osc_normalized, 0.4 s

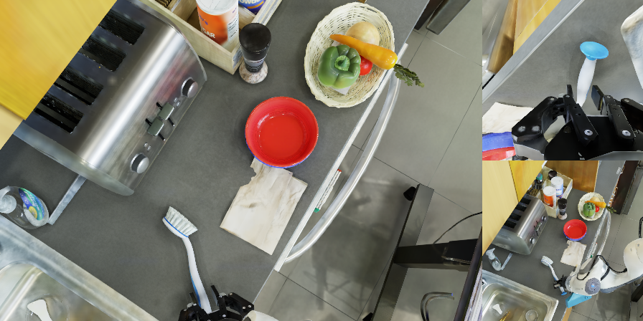R 555 324 34, 49 -31 -82, 76 61 23, 36. Camera 518 231 843, 8 -20 -98, -93 -38 0

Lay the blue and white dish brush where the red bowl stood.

[-0.215, 0.078, 0.327, 0.004, 0.002, 0.000, -0.99]
